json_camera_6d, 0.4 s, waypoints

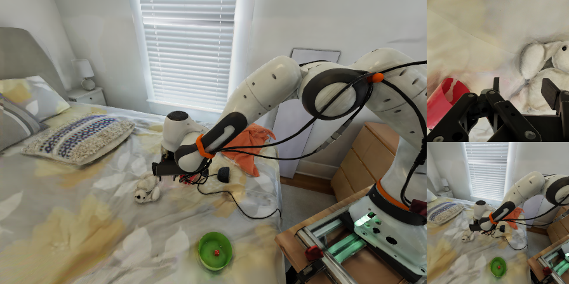R -208 165 770, -27 74 62, -93 -5 -35, 57. Camera 667, 3 -83 -56
{"arm": {"position": [-0.208, 0.165, 0.770], "rotation": [0.229, 0.671, -0.705, -0.934, -0.052, -0.353], "gripper": 0.057}}

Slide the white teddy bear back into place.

{"arm": {"position": [-0.150, 0.136, 0.742], "rotation": [0.234, 0.630, -0.741, -0.955, 0.004, -0.298], "gripper": 0.089}}
